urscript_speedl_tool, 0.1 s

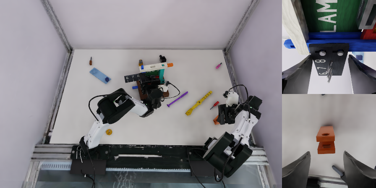R 437 896 353, -7 87 50, 99 -1 15, 55. L -1 840 578, -20 2 98, 1 100 -1, 60. Camera 990, -1 87 49, 100 1 0

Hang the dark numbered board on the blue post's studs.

speedl(in_tool([0.000, 0.000, 0.000, 0.00, 0.00, 0.00]), a=5) # right
rq_move(93) # right
speedl(in_tool([0.006, 0.019, -0.004, -0.03, 0.01, 0.01]), a=5) # left
rq_move(202) # left
